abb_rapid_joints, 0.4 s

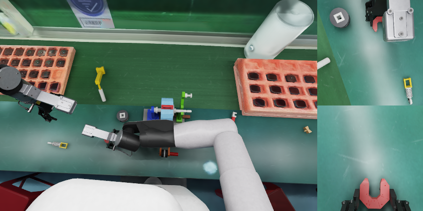R joints 54 5 -100 -93 78 46 -28, 247 204 25, 12 47 -87, 97 -26 0, 47. L joints 18 113 -5 -112 -20 7 -69, 329 371 218, 0 0 -100, -97 25 0, 70. Camera 142 -32 841, 33 1 -94, 4 -100 0
T_ROB_R: MoveAbsJ [54.4,4.8,-100.3,-92.5,77.8,46.5,-28.1], vmax, fine, tool0;
T_ROB_R: g_MoveTo 47.4;
T_ROB_L: MoveAbsJ [18.2,113.1,-4.5,-111.7,-19.7,7.2,-68.7], vmax, fine, tool0;
T_ROB_L: g_MoveTo 69.6;

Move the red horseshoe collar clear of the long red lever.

T_ROB_R: MoveAbsJ [54.4,4.6,-100.7,-91.8,77.1,45.9,-27.6], vmax, fine, tool0;
T_ROB_R: g_MoveTo 31.8;
T_ROB_L: g_MoveTo 70.3;
